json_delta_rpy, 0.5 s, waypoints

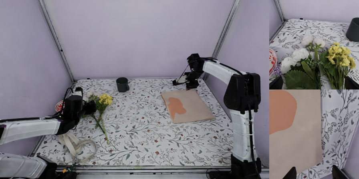R 519 -321 119, 39 2 -92, 91 9 39, 56. L 355 322 129, 91 8 -40, 10 -99 3, 93. Camera -168 25 674, 76 1 -65, 0 -100 -2

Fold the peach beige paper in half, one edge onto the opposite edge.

{"right": {"position": {"x": -10.8, "y": -1.2, "z": 6.6}, "rotation": {"roll": 0.3, "pitch": 0.4, "yaw": 0.1}}, "left": {"position": {"x": 0.1, "y": 0.0, "z": 0.2}}}
